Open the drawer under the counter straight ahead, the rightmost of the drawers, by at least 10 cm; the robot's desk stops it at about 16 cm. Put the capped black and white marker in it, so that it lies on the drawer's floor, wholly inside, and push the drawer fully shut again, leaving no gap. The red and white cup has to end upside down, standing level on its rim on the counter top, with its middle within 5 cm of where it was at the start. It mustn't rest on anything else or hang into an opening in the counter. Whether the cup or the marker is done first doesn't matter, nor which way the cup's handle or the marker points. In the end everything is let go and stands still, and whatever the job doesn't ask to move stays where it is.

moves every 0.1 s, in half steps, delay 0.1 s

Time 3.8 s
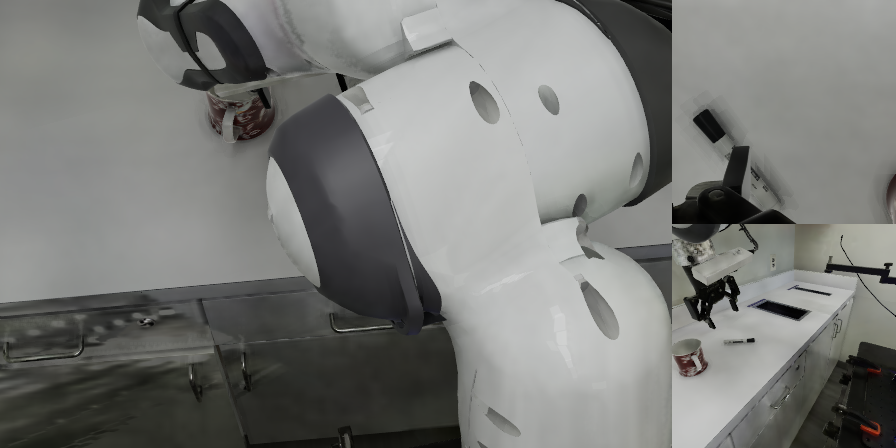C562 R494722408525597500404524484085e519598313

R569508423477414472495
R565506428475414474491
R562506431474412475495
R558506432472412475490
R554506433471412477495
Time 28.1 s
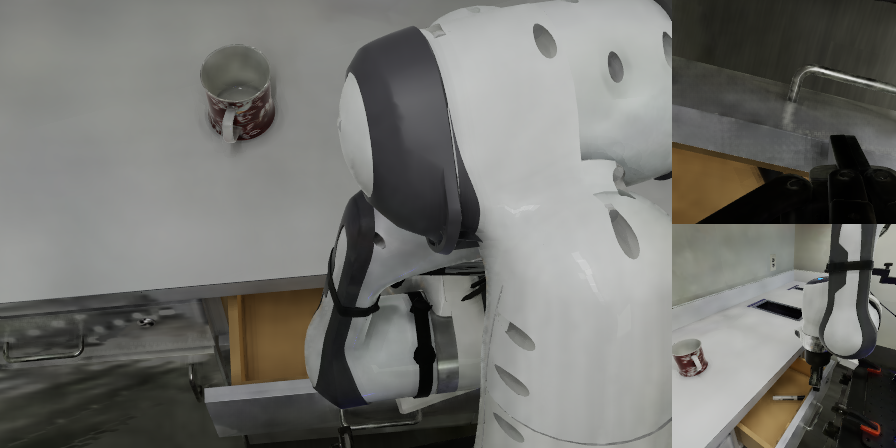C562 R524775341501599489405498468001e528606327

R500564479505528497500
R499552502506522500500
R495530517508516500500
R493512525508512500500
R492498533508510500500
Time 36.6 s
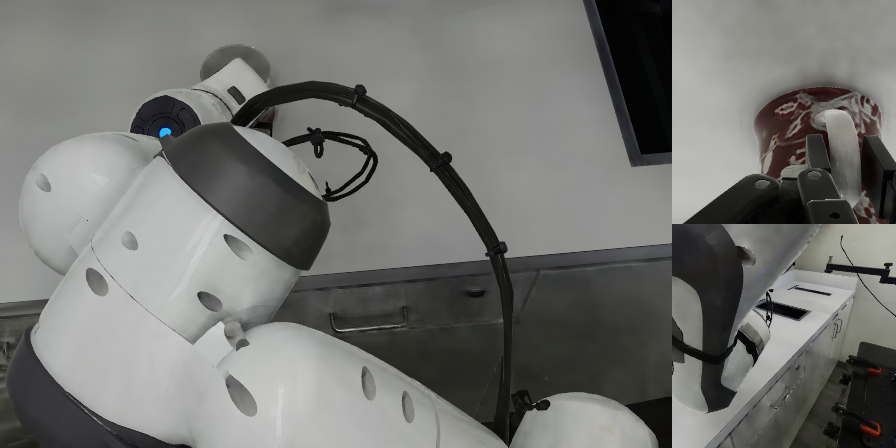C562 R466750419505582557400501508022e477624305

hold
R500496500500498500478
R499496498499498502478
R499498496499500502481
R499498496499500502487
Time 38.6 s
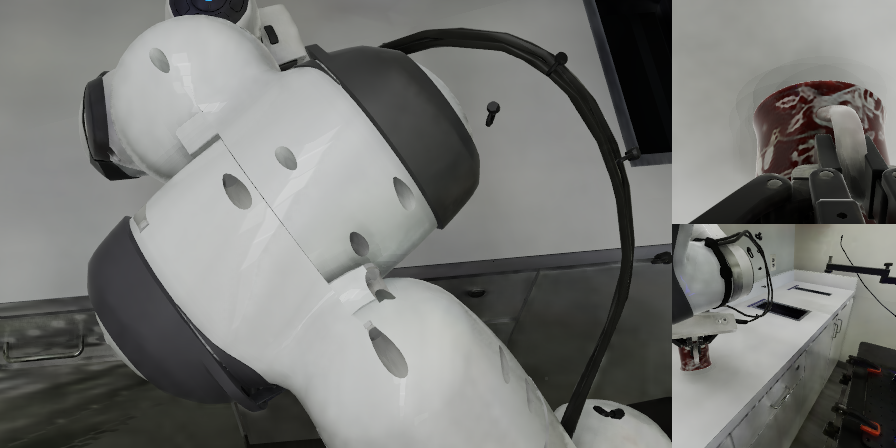C562 R467737416492596528408481536014e495608309

R498460501455542547490
R501472504455542545490
R502478507453542544490
R503484509453542544490
R505490512453544544490
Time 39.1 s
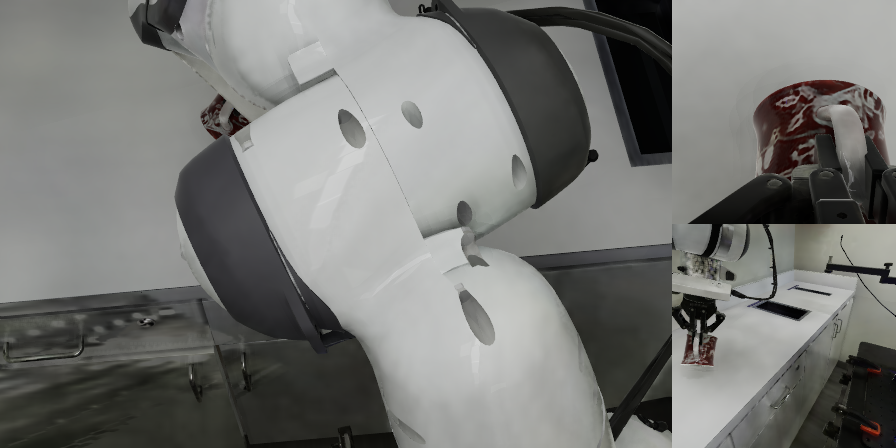C562 R471730414466594501430474566014e508604315

R506498514453544544490
R509506517453544544490
R511518520451544544490
R513526520451544544490
R513534520449544543490
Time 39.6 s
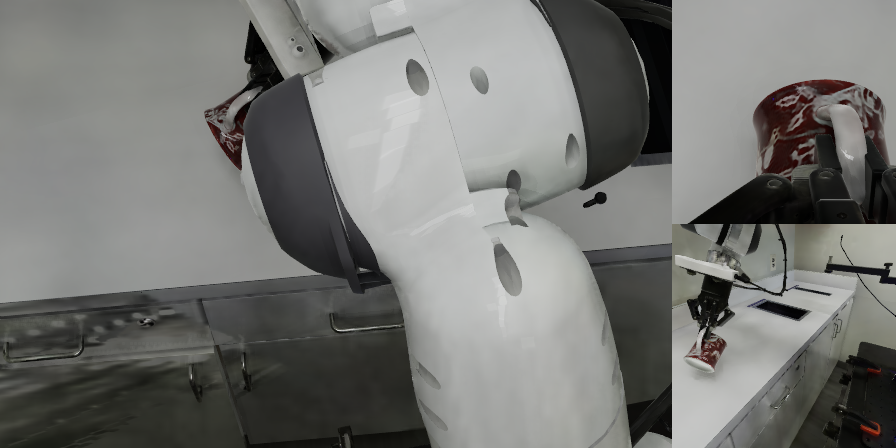C562 R475728413440579487456481588014e516607323

R515538521449544543490
R510538522457538537490
R506534521464532531490
R498532522475522520490
R489530522484514512490
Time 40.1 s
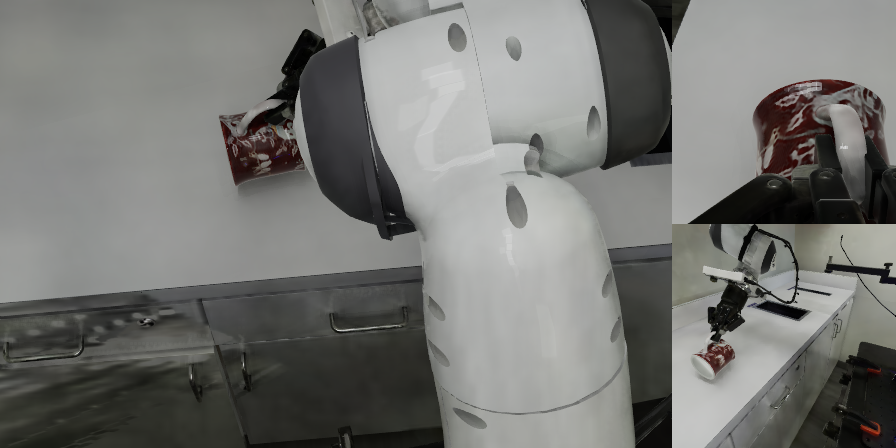C562 R480732412423561484476496597014e522613332

R483526522491510508490
R482524520494508505490
R486520519494506505490
R490520520495506503490
R494518521495506503514
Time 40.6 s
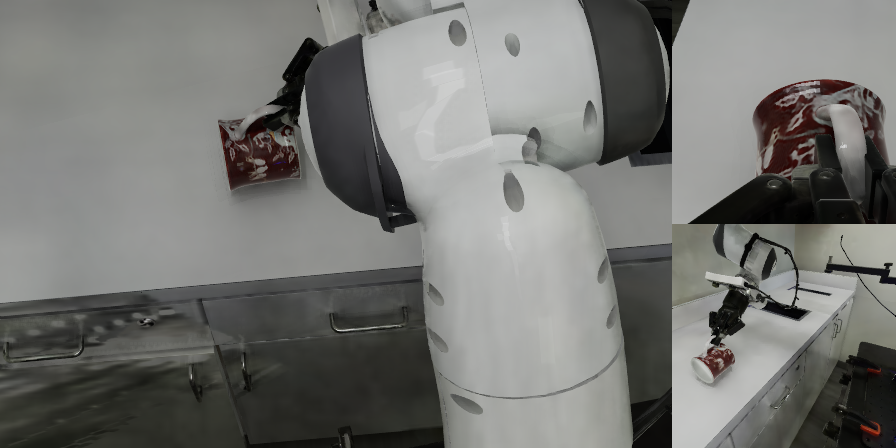C562 R479735412421559484479499598014e522615334

R494516521495506503512
R492514519495506503512
R495516517495508503500
R495520515495508503500
R498520514495508503500
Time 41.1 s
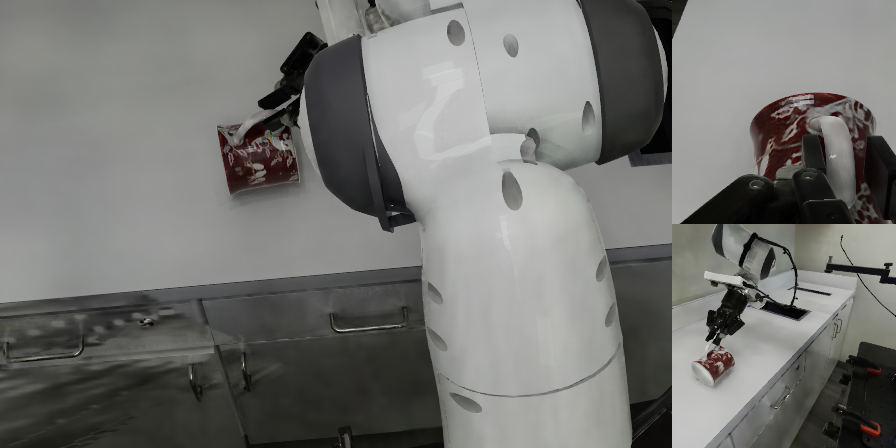C562 R479735413420558484479498598026e522616335

R498520512496506501500
R500518508
R500510506
R499504504
hold
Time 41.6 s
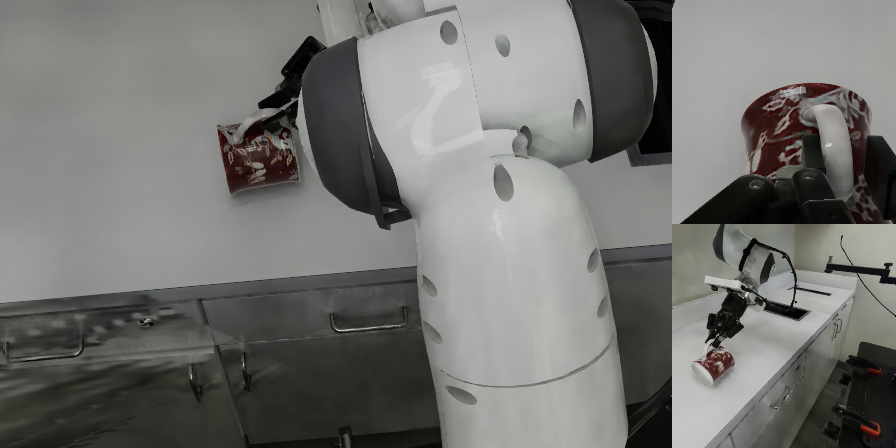C562 R478738415420557485482500598026e522618336

R500496500
R502496499
R503496497
R503496497
R501496496
R501498496
R501498496
R501498496
R501498496
R501498496
R501498496
R499498496
R499498496
R497502495502498486500
R495504494506498473500
R493508494510500445500
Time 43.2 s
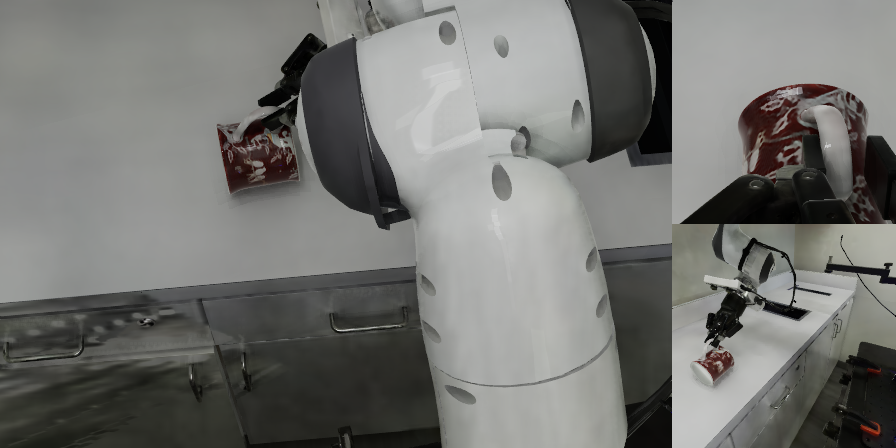C562 R478737415420559485482500598026e521618335

R488508492515500423500
R484502491517500409500
R482496490520498406500
R490498493522500406500
R499504496522500406500
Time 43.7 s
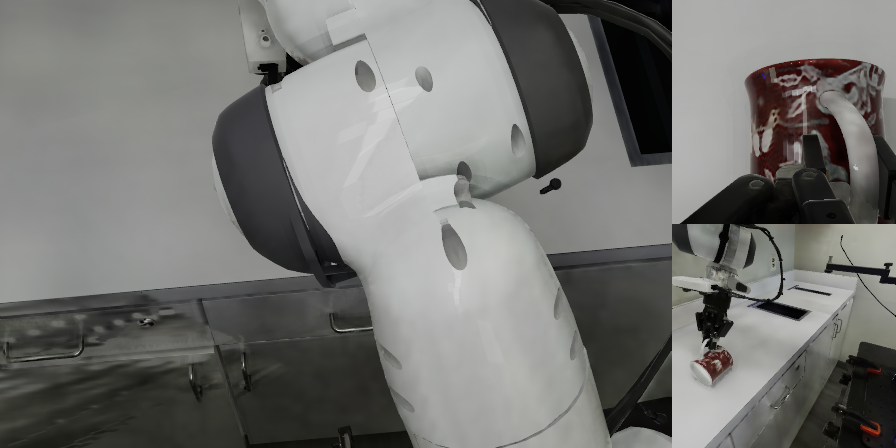C562 R476738415458590490481502598026e508611324

R508508500522500406500
R510510507522500406500
R509512517524498405500
R507514525525498403500
R503514530521496415500
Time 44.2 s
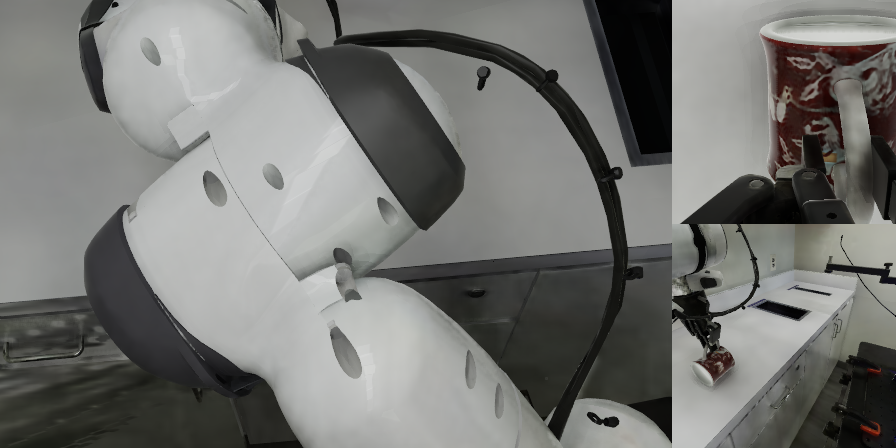C562 R476737410514599499483503598026e491613311

R500512535520496427500
R501510540515496450495
R501506538511496470495
R502502534507496483500
R502498528503496490500
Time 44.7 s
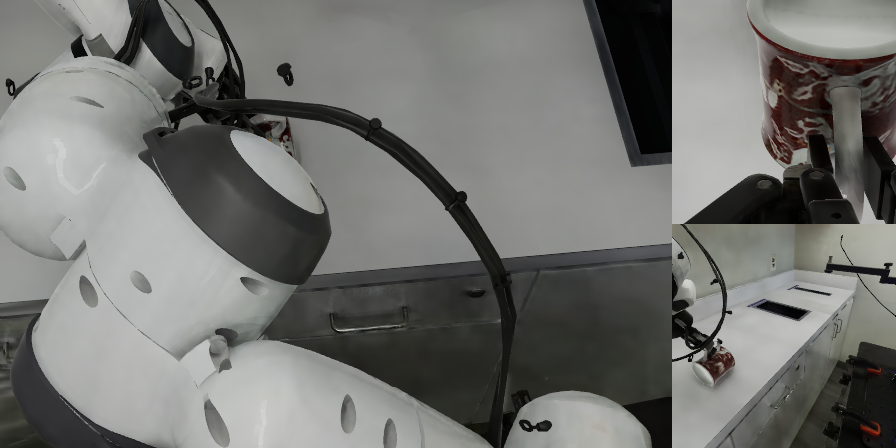C562 R476739411546588507483501599021e476625305

R498496522502496494500
R492498519502494494500
R492502514501494496500
R493506508
R496508505
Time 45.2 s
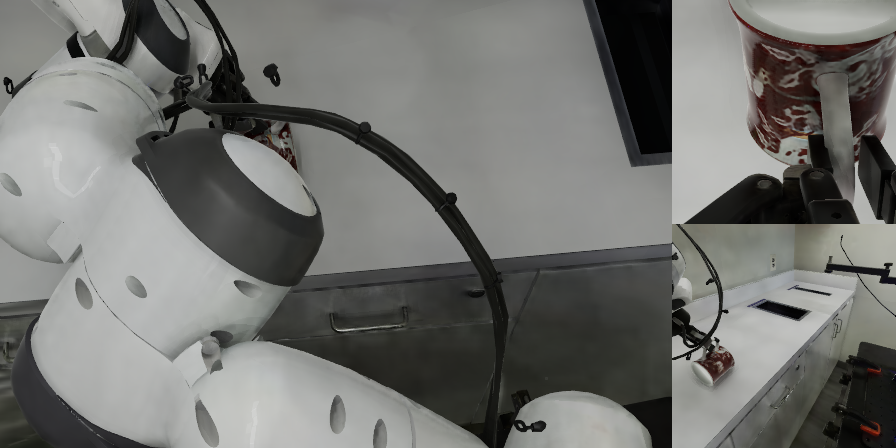C562 R477738414549587509482500598021e476627305

R499506502
R500502500498500499480
R499500498498500501480
R499500498498500501483
R497500497499500502487
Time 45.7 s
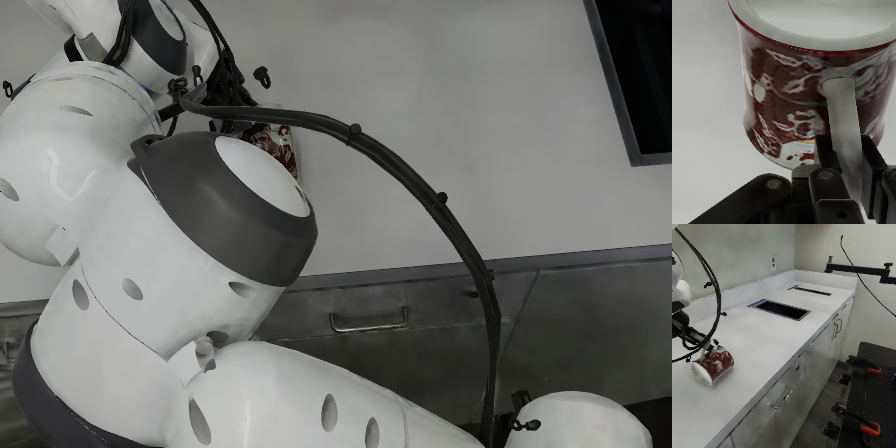C562 R477739415550586509482500598014e475628306

R497500497499500502487
R497500497499500502487
R497500497
R497500497
R497500497
R497500497
R501482502500502515490
R507464506499504525490
R514458517501508546490
R523458521501512565490
R530468519502516578490
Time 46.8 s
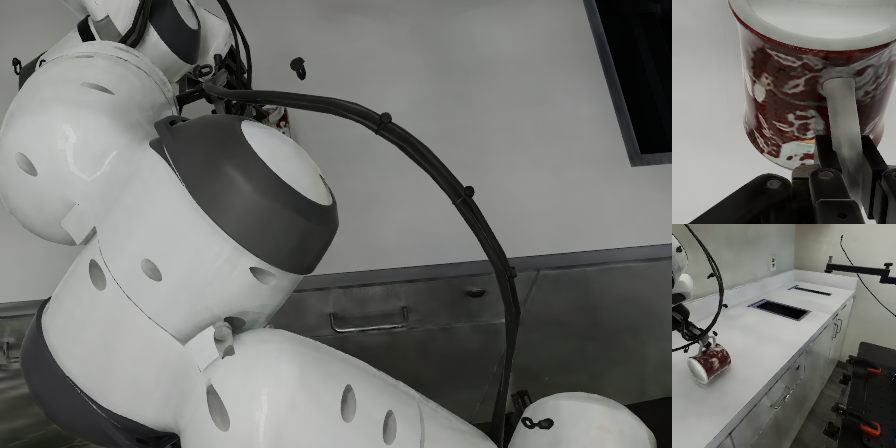C562 R477736418537592509485497599014e481623309

R533474516501516582490
R528486511503516582490
R522494509503516580490
R516506509506516579490
R516516511506518577490
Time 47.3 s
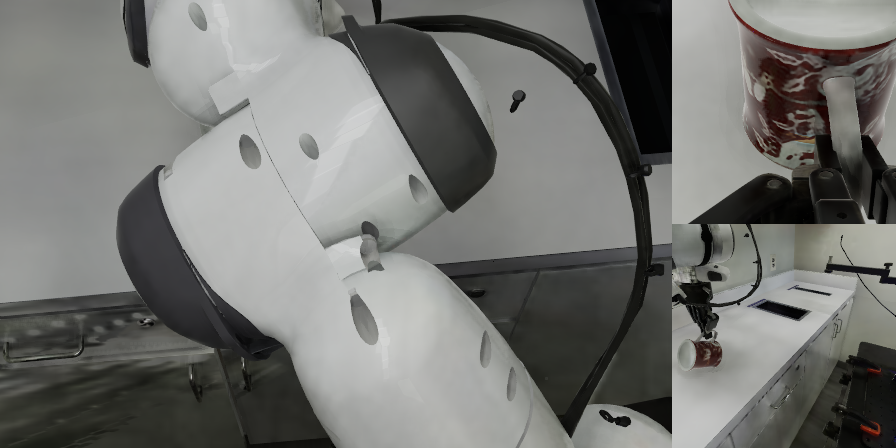C562 R481734424492599507497493600014e498611317

R517528513507518575490
R518538516505518575490
R516548517505520573490
R512558516503520572490
R504572520502520571490
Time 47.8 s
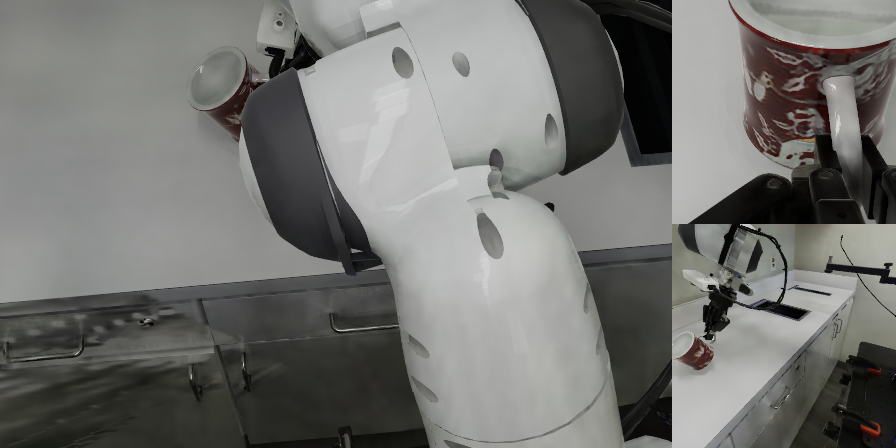C562 R482738427446583512511493599014e515611328

R501584525502518571490
R498584529501516561490
R498580529502516551490
R499570523499512531490
R497558516499508516490
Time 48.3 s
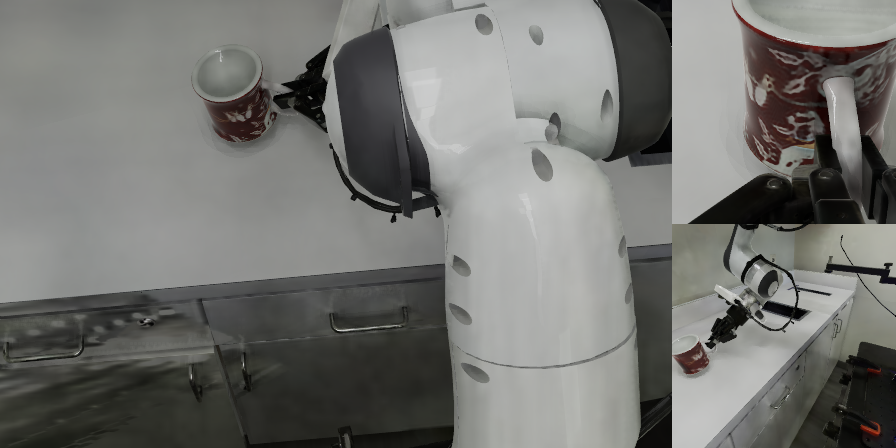C562 R482748430418554519522498598014e527621339

R499548510498506506490
R501546504
R504546499
R509550497496504499490
R512548495496506499490
